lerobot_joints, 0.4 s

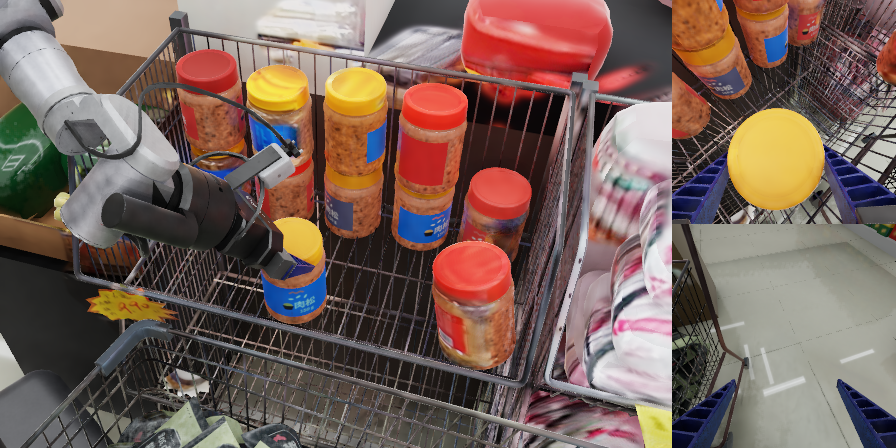R joints 2 -9 2 -121 -13 55 -96, 441 -212 225, 81 14 -56, 17 -98 2, 103. L joints 36 19 -7 -122 -30 75 -6, 101 475 119, 14 70 -70, 98 -19 0, 84. Camera 593 70 792, -50 50 -71, 70 71 0
{"right_j1.pos": 2.3, "right_j2.pos": -8.8, "right_j3.pos": 2.1, "right_j4.pos": -121.1, "right_j5.pos": -12.7, "right_j6.pos": 55.4, "right_j7.pos": -95.7, "right_grip.pos": 100, "left_j1.pos": 36.0, "left_j2.pos": 19.4, "left_j3.pos": -7.0, "left_j4.pos": -122.0, "left_j5.pos": -30.5, "left_j6.pos": 75.3, "left_j7.pos": -6.3, "left_grip.pos": 81}

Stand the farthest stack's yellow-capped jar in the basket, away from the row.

{"right_j1.pos": 2.3, "right_j2.pos": -8.8, "right_j3.pos": 2.1, "right_j4.pos": -121.1, "right_j5.pos": -12.7, "right_j6.pos": 55.4, "right_j7.pos": -95.7, "right_grip.pos": 100, "left_j1.pos": 35.8, "left_j2.pos": 19.3, "left_j3.pos": -7.1, "left_j4.pos": -121.9, "left_j5.pos": -30.5, "left_j6.pos": 75.3, "left_j7.pos": -6.3, "left_grip.pos": 72}
